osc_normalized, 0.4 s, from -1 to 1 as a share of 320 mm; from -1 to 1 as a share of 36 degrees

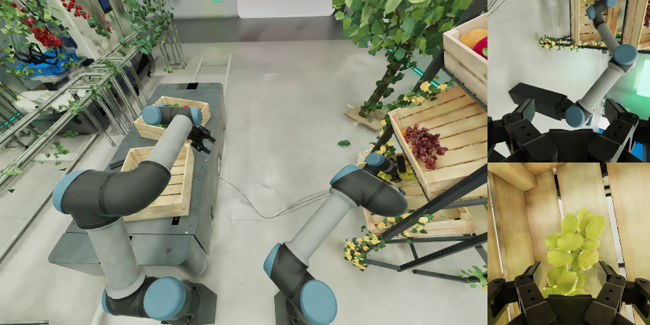R 642 -910 60, 11 -82 -57, -94 11 -33, 67. L 573 154 349, -38 -80 -47, -11 -46 88, 85. Camera -53 -35 978, 65 4 -76, 3 -100 -3

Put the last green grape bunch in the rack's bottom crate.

[-0.008, 0.092, 0.067, 0.000, 0.000, 0.000, -0.59, 0.000, 0.000, 0.000, 0.000, 0.000, 0.000, -1.00]
